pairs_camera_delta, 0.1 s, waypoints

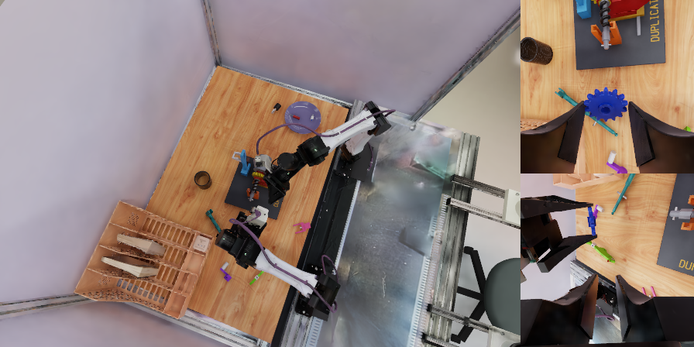R 39 91 1135, -67 63 40, 14 -42 90, 25. L -53 184 1158, 11 -52 85, 90 41 13, 52. Camera 1349, 0 -30 -95

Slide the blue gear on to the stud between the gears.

R: position x=-5 y=+0 z=-7 rotation rx=+0.6 ry=-1.9 rz=+1.1 | L: position x=+21 y=-15 z=-2 rotation rx=+1.6 ry=+1.1 rz=+0.2 grip=-41
